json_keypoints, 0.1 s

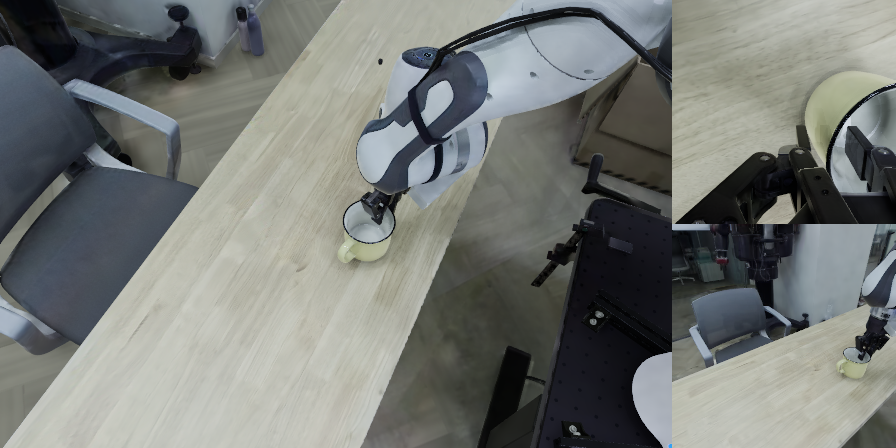R 516 -161 67, 4 14 -99, 34 93 15, 33. Camera 393 349 893, 20 -47 -86, -92 -40 0
{"arm": {"points": [511.1, -178.2, 186.2, 507.1, -186.1, 63.6, 525.2, -136.8, 71.4]}}

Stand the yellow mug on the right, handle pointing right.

{"arm": {"points": [512.3, -178.5, 185.1, 514.5, -170.5, 65.0, 521.3, -151.8, 68.1]}}
